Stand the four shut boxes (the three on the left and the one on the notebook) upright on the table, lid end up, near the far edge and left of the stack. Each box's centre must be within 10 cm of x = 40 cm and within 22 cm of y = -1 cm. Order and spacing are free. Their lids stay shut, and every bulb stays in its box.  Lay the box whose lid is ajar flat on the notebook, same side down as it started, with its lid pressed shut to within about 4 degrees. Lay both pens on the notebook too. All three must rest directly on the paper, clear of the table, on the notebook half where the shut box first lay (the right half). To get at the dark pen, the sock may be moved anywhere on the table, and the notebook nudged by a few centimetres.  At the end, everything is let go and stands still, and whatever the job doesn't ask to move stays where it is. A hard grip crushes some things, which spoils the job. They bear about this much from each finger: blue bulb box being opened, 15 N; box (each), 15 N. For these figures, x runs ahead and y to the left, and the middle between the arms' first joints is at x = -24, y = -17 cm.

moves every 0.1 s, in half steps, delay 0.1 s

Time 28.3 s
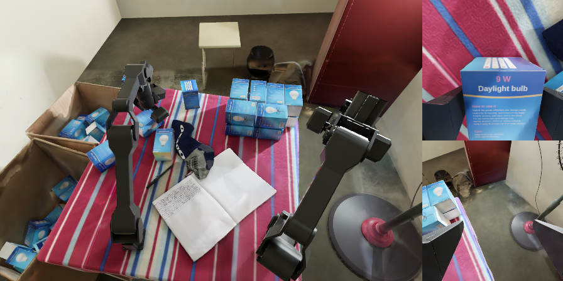C555 R593642355547563561580500440086 L436705423500600505574503433066

hold
hold
hold
L500472500506498494500
L502446501515498488500
L502442507526494488500
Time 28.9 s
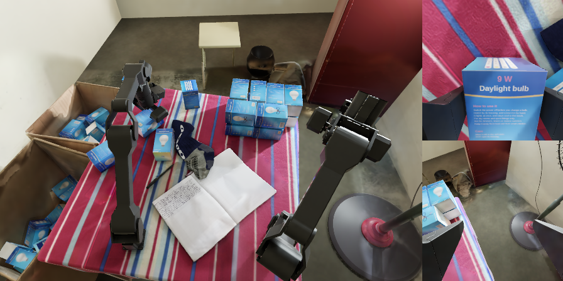C555 R593642355547564561580500440086 L435702422502600507574503433065

L502452513532488488500
L501468515534486489500
L503472516534484489500
L503476516534484489500
L503480516534484489500
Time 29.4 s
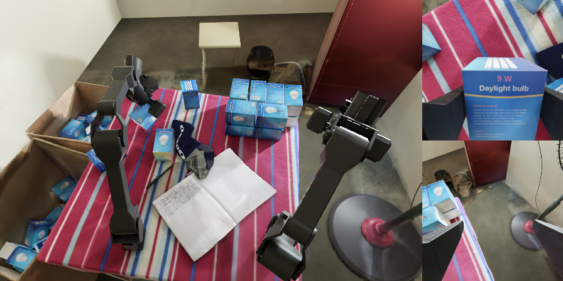C555 R593642355547564561580500440086 L436691426510592537583513446065

L502478518534486487500
L502480518534488487500
L500480517535488485500
L502480518535488485500
L501480515533488484500
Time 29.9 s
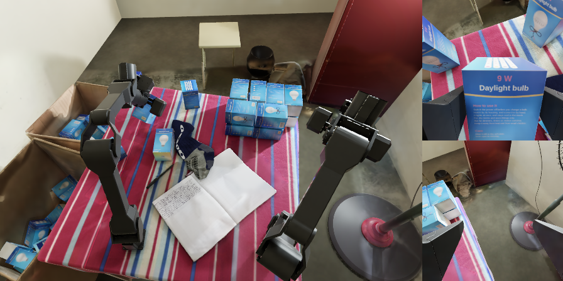C555 R593642355547564561580500440086 L436687430513577562590517459065

L503480516533490484500
L503480516533492484500
L500480517533492486500
L501488509518496492500
L501494503505500498500
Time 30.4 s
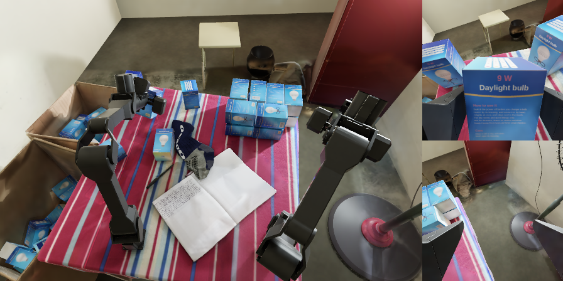C555 R593642355547563561580500440086 L436682434516554582595515472065

hold
hold
hold
hold
hold
